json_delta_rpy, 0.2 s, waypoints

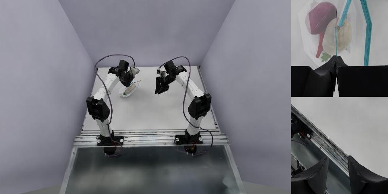R 314 -68 217, 0 64 -77, 32 -73 -61, 33. L 401 159 194, 37 -26 -89, -67 -74 -7, 1. Camera -152 13 951, 50 1 -87, -1 -100 -2

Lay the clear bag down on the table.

{"right": {"position": {"x": -10.0, "y": -6.2, "z": 3.7}, "rotation": {"roll": -4.2, "pitch": -12.3, "yaw": 10.1}, "grip": 0.43}, "left": {"position": {"x": -22.9, "y": -31.4, "z": -5.0}, "rotation": {"roll": -4.0, "pitch": 1.7, "yaw": 1.0}, "grip": 0.00}}
